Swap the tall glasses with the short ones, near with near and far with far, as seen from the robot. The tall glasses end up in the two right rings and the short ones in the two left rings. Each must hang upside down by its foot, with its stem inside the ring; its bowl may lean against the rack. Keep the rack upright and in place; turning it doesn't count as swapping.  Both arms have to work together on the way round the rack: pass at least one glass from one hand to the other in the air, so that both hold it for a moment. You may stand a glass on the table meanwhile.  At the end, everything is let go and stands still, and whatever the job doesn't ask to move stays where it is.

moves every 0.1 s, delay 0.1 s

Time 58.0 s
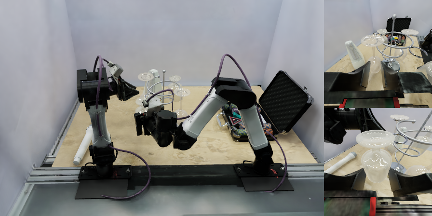C533 R480656466457499590590491542067 L471643503589493545546508411035

R490503505 L506502506501505500500
R491502504501500498490 L506501505500504500500
R491505504501500497490 L506502505499504500500
R492507504501500496490 L507504505498504499500
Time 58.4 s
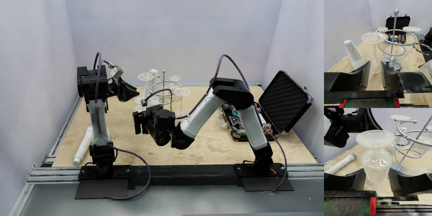C533 R479656467458498591591491542067 L471645505590493543544509410035

R494506504501500496490 L506504505498504499500
R494503503500500497490 L506503504498503499500
R494502501 L506499502
R494502500500499497490 L506496501
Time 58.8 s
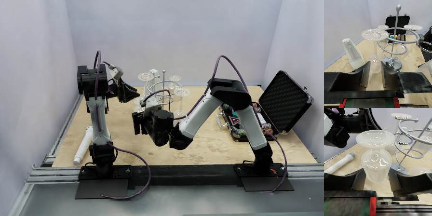C533 R478657469459498591591491541067 L471647506590494542542508410035

R495504499501499496490 L506496501
R496505499501499496490 L505496501
R496505499500499497490 L505496501
R497504499500499497490 L504497501
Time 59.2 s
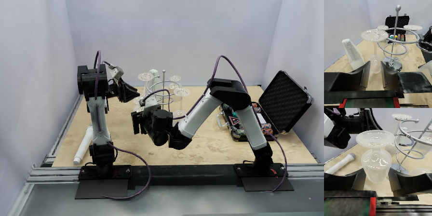C533 R478657469459498591591490541067 L472647506591493541542508409035

R498502499 L503499500
hold
hold
hold
